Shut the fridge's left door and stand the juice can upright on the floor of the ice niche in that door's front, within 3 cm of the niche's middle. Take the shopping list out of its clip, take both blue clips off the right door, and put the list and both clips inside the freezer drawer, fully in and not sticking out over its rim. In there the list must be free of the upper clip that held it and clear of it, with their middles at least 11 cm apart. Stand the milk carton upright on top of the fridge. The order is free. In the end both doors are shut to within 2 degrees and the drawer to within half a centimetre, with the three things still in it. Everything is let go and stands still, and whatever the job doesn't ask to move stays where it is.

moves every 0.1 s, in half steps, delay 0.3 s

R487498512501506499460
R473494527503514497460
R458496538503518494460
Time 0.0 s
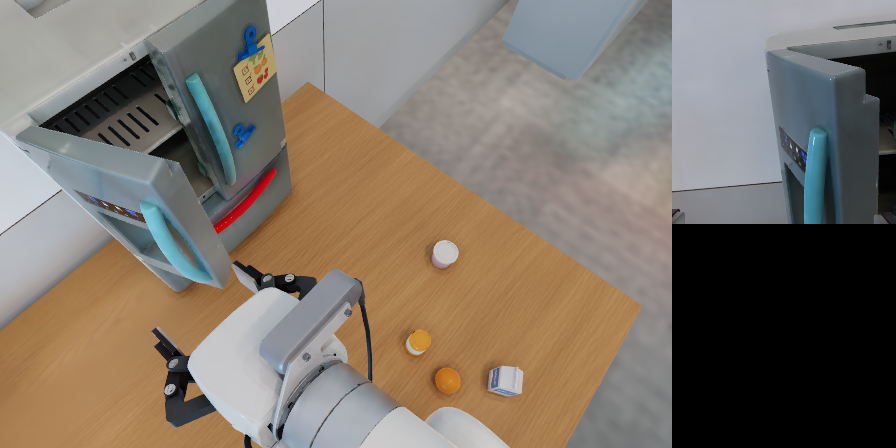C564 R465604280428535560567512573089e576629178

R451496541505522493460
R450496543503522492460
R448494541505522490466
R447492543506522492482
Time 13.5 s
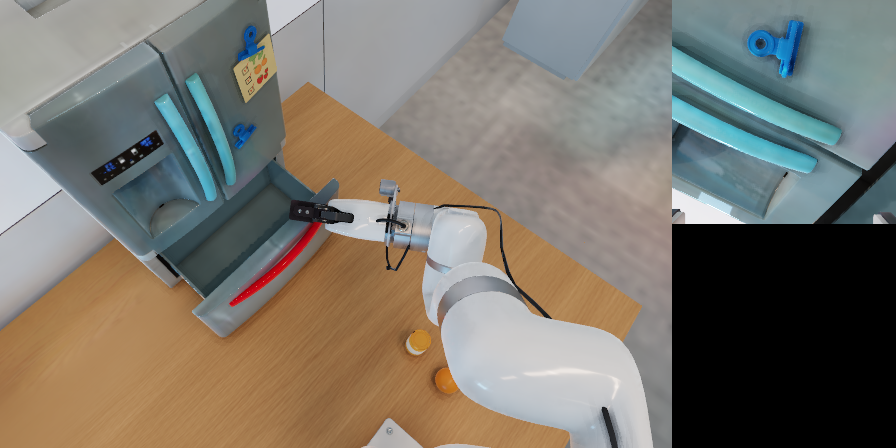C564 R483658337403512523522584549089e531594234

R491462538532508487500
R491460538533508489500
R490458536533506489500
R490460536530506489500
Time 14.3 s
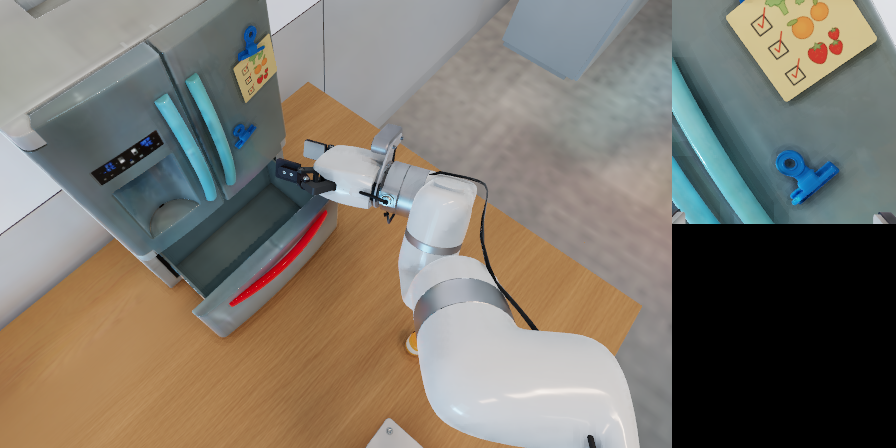C564 R481642354410512542543545578089e527593230

R488460538533508489500
R488462538530508489500
R490460536532506490500
R491462535532506490500
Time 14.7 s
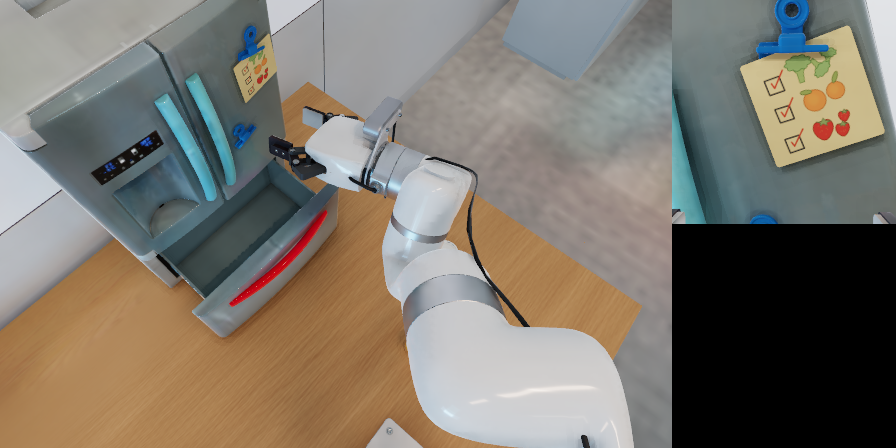C564 R480634362414508551552520583089e527593230

R491464535529508490500
R490472525522506494500
R492480518513502496500
R495492510506502497500
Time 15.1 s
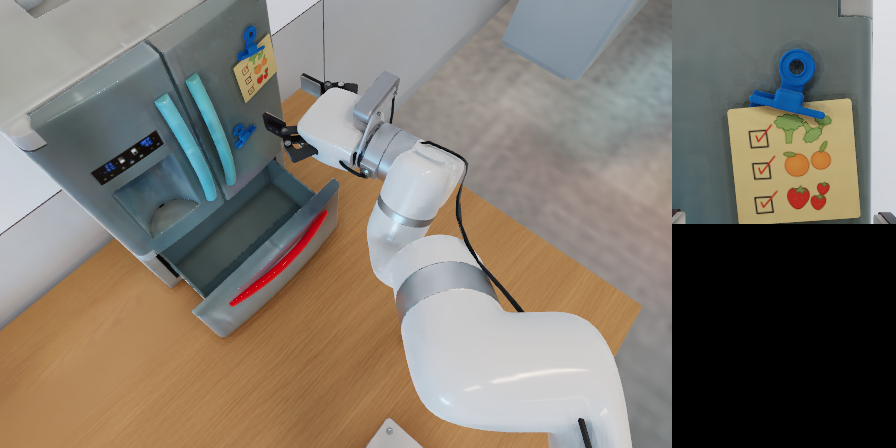C564 R479626370418502558558496582089e528594233

R497496503
R496500498
hold
hold
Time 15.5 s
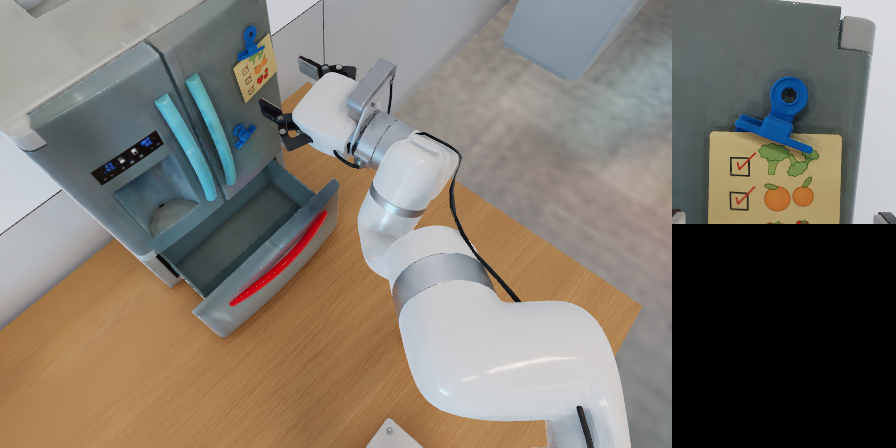C564 R478624372419500559559490580089e528594234

R488498505
R478498512
R472496514499500501500
R475496514
R478496512
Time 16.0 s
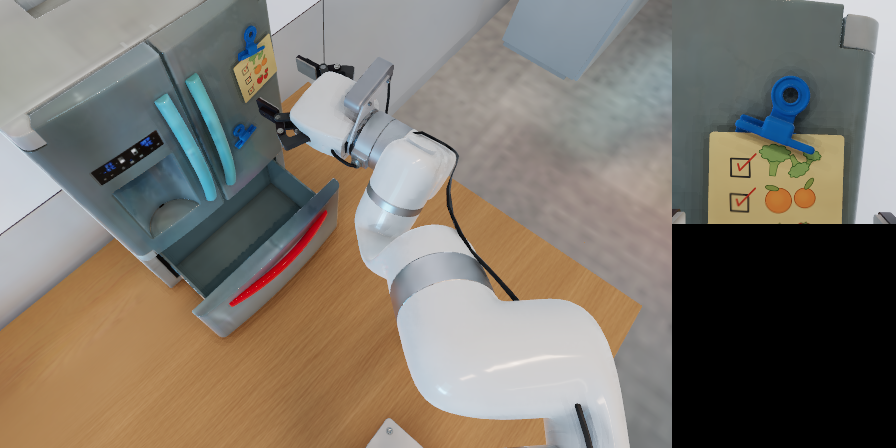C564 R476624373420500559559489580089e528594235

R485498508
R488500508
R491500508
R490500507
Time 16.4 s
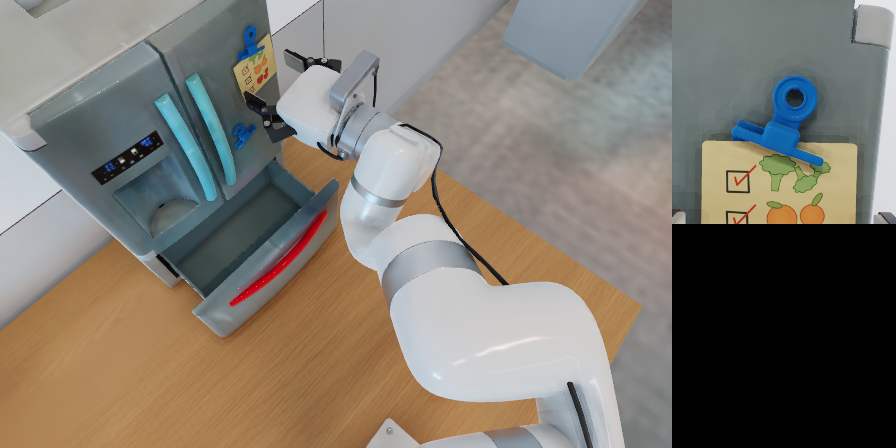C564 R471623376420501560559490580089e529595238

R490498507
R490498507
R491500505
R493500504
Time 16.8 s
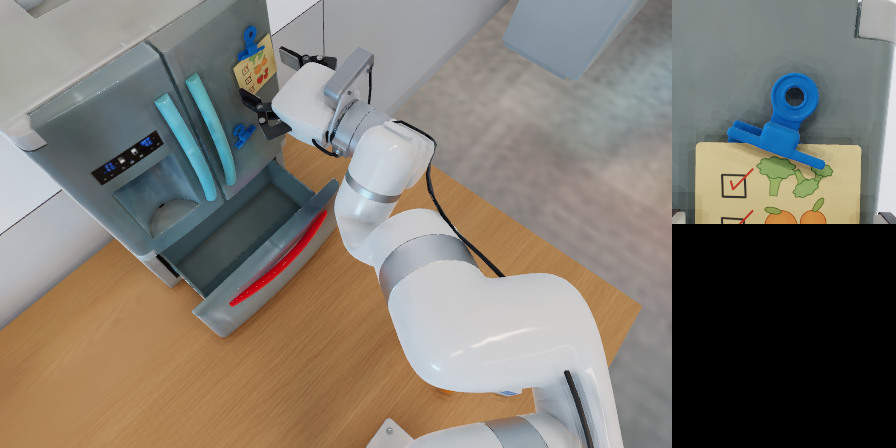C564 R470623377420501560559490580089e529595239

R497500503499500501484
R499500501499500501484
R500500500500500500488
R500500500500500500493
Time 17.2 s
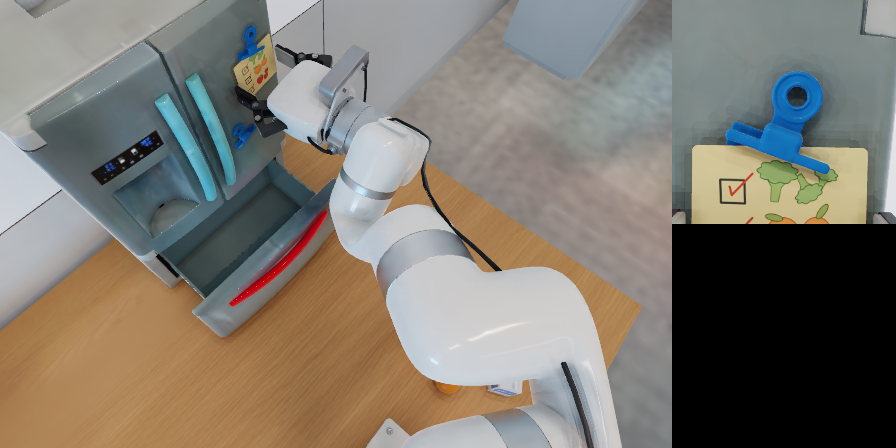C564 R469623378420500559559491580083e529595240

R500500500500500500493
R500500500500500500493
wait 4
R501512501
R503524500
R507536499
R510538499
